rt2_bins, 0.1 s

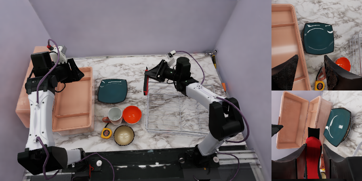R 406 -59 235, 54 82 -18, 25 -36 -90, 32. L 352 294 315, 80 -27 -53, -13 -95 29, 52. Camera -154 17 924, 55 -1 -84, -3 -100 -1

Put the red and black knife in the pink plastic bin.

0 120 132 126 139 135 125 255 127 118 123 115 131 123 90
